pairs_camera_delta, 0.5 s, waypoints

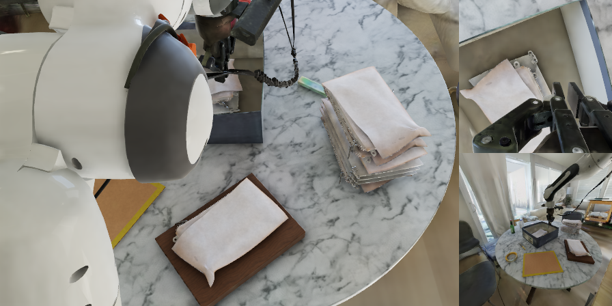R -17 -160 956, 6 60 80, -41 74 -53, 14. Camera 869, -9 -55 -83

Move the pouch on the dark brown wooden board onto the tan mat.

position x=-76 y=+185 z=-94 rotation rx=+0.9 ry=-13.5 rz=-20.2 grip=+1
